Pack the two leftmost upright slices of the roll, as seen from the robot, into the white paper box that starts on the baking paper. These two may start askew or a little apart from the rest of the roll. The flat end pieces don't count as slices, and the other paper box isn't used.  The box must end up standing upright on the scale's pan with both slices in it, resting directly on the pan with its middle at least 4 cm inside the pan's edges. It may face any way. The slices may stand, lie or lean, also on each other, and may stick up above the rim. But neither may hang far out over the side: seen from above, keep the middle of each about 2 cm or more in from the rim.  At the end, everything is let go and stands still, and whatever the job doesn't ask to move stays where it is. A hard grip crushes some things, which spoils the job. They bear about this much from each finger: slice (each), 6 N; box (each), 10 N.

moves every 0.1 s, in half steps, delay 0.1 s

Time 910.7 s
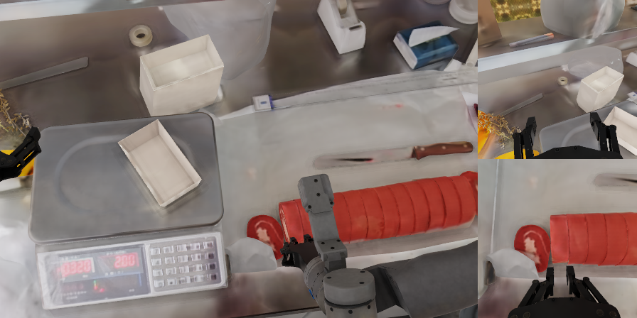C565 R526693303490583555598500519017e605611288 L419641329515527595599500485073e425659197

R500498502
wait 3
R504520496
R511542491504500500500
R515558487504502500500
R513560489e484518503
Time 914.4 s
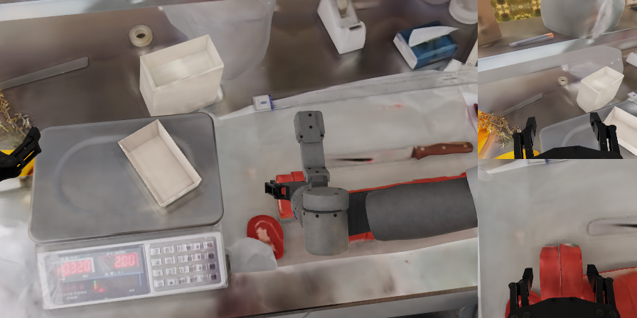C565 R526699332496584555600500507072e599604292 L419641329515527595599500485073e425659197

R502542498
R502526498
R502510498
hold
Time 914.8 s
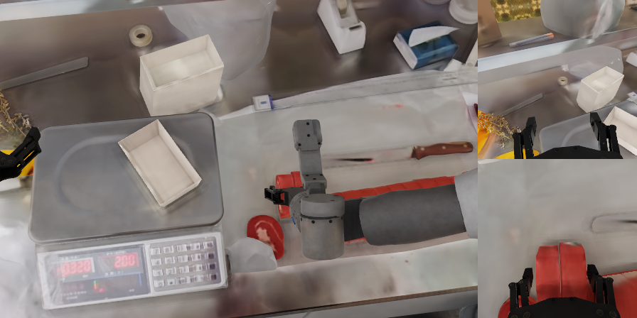C565 R526704332496584554600500507072e597607293 L419641329515527595599500485073e425659197

hold
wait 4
R500500500500502500482
R500500500500502500482
R500500498500500500489
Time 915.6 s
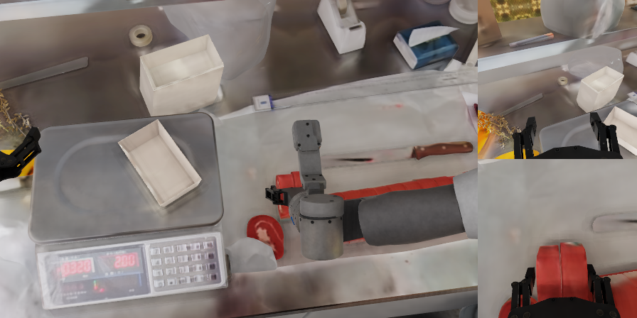C565 R526705332496584555600500507061e597607293 L419641329515527595599500485073e425659197

R502500498
R502500500
R500500500
hold
R500500500500500500491
R500500500500500500491
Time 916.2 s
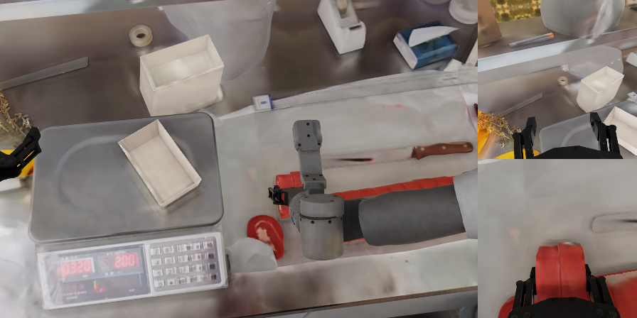C565 R526705332496584555600500507053e597607293 L419641329515527595599500485073e425659197

R500500500500500500494
hold
hold
hold
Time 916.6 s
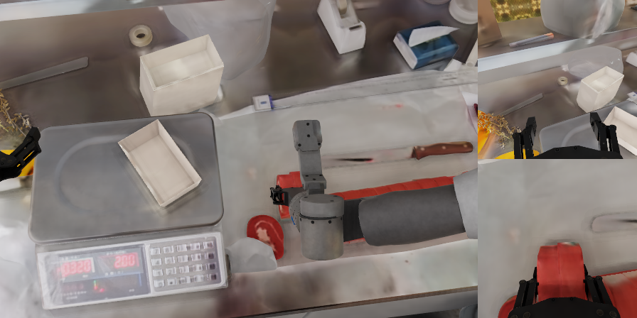C565 R526705332496584555600500507047e597607293 L419641329515527595599500485073e425659197

hold
R496476502
R494450506502496500500
R489412513504490500500
R489394517504486500500
R485380519504478502500e547448481
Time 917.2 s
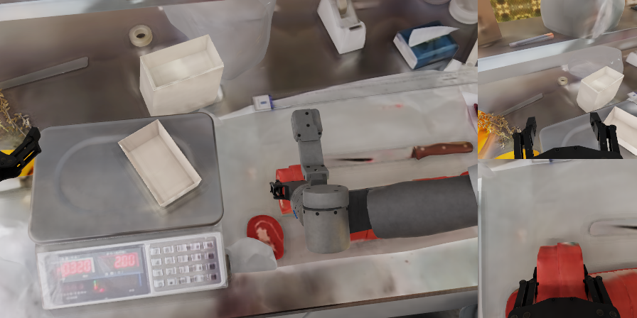C565 R525694332494584554599499512047e600601292 L419641329515527595599500485073e425659197

R487376515502470502500e556452474
R469384514500468502500
R447390515502468502500
R417424515502474502500
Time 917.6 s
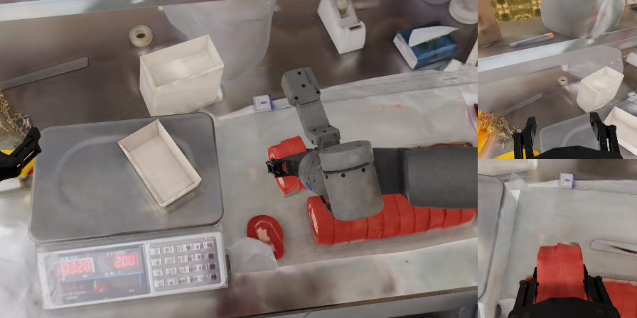C565 R520672333482585550594500534047e606592289 L419641329515527595599500485073e425659197

R397456515502480502500e436508532
R383484507502484500500e417530539
R383500505502488502500
R382508502500488502500
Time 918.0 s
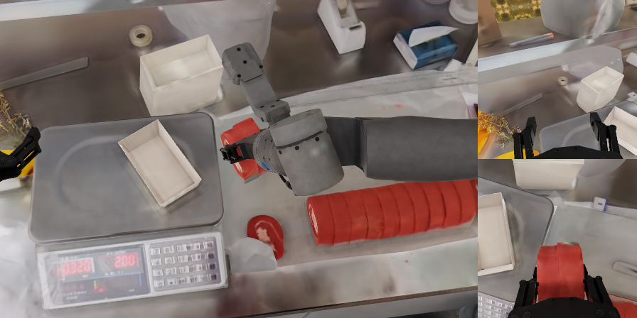C565 R499664335475584548588500547047e594591294 L419641329515527595599500485073e425659197

R383506505500488500500
R388504503500490500500e405538512
R392504503500490500500e410546504
R414506500498492502500
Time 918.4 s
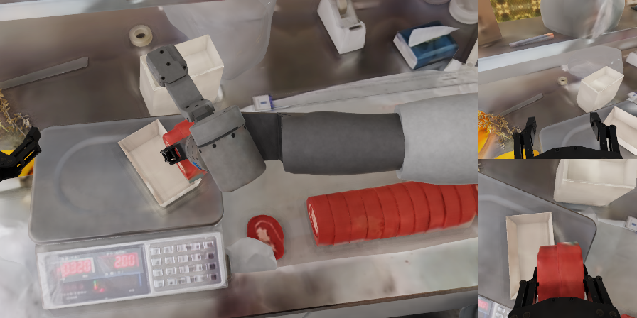C565 R476666335471584546584499554047e575596298 L419641329515527595599500485073e425659197

R432504502
R466500504
R488498501e492514497
Re502512500
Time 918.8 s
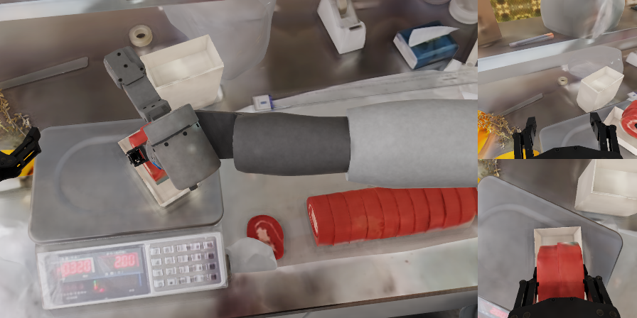C565 R465666335469584545582500557047e565599298 L419641329515527595599500485073e425659197

hold
R502498504
R502498504
hold
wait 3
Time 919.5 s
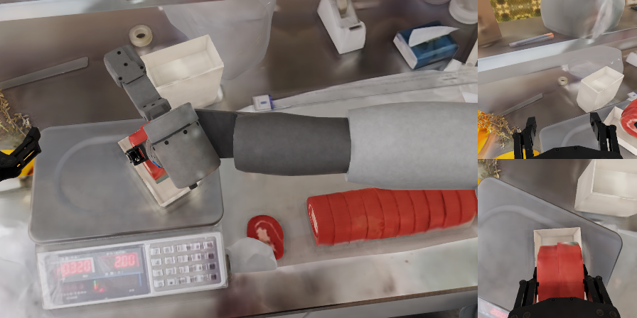C565 R465666336469584545582500557047e565601298 L419641329515527595599500485073e425659197

R500518500500498500500
R498534500
R500544498
R498542496
R498540496e498538494
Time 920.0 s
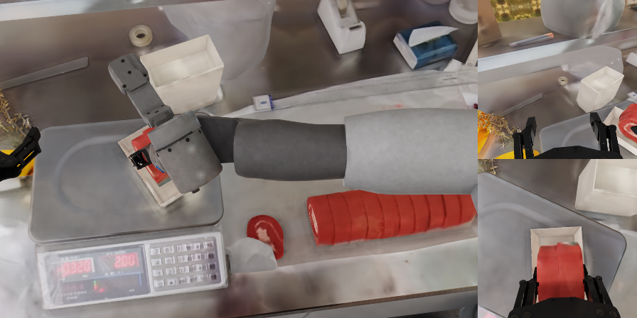C565 R465672336469584545582500557047e565604298 L419641329515527595599500485073e425659197

R498540496e498540494
R498526494498498500514
R496510494500498500514
R498502498500498500509
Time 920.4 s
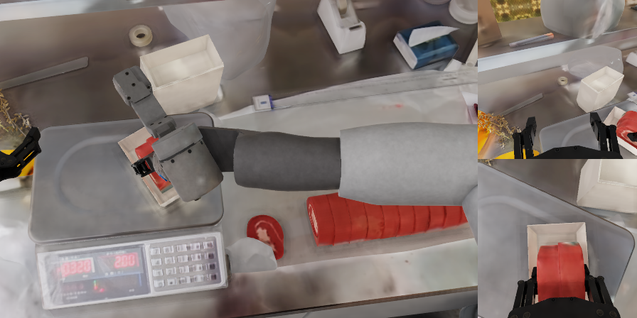C565 R465678336469584545582500557055e564609297 L419641329515527595599500485073e425659197

R498502496
R498502496
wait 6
R500476500
R500454500
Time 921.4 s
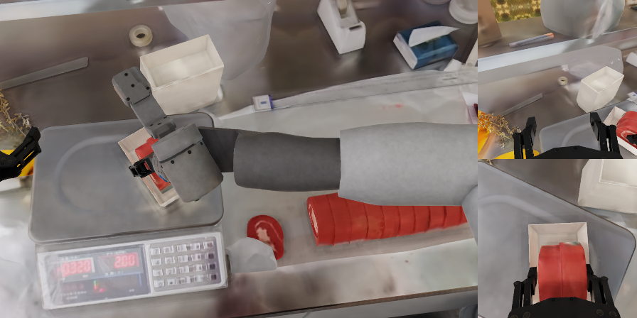C565 R465678335469584544581500558060e565608297 L419641329515527595599500485073e425659197

R500426502
R504416498
R520422477510500507500e538486504
R535436458515502511500e558496502
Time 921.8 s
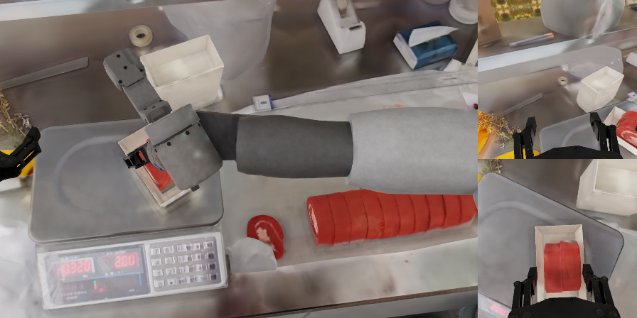C565 R466664334468583545581500558060e567603298 L419641329515527595599500485073e425659197

R536462446513500511500
R531476452511498509500
R520490473506500504500
R509500491e508490501
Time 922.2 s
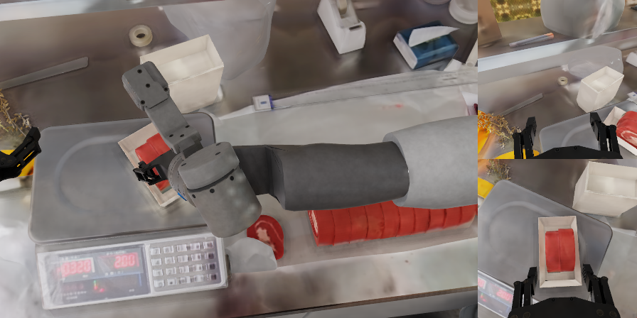C565 R471656325463577552582500558060e576603298 L419641329515527595599500485073e425659197

Re500488502
R502498502
hold
hold
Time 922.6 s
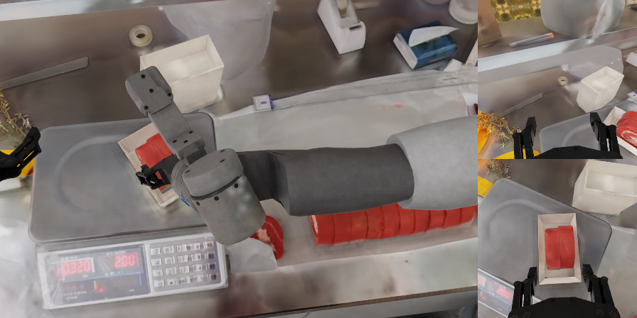C565 R472657324463577553582500558060e577602298 L419641329515527595599500485073e425659197

hold
hold
hold
hold
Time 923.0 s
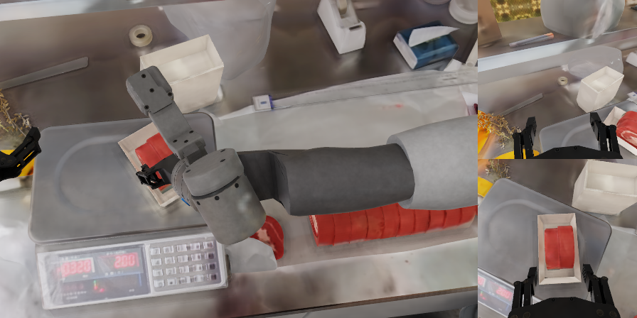C565 R472657324463576553582500558060e577602298 L419641329515527595599500485073e425659197

hold
hold
hold
hold
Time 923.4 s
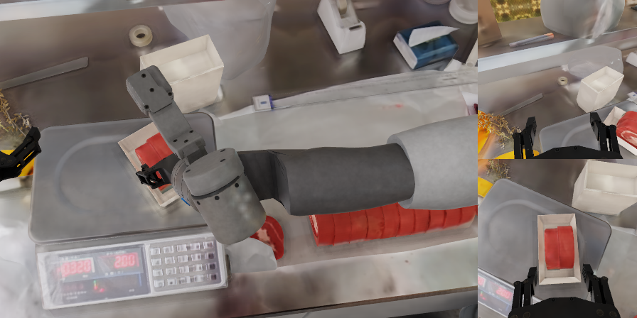C565 R472657325463576553582500557060e577602298 L419641329515527595599500485073e425659197

hold
hold
hold
hold
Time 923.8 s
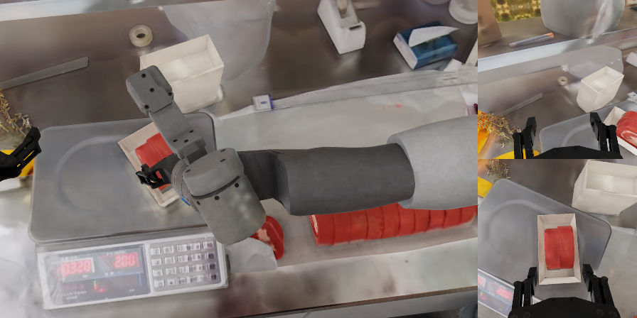C565 R472657325463576553582500557060e577602298 L419641329515527595599500485073e425659197

done
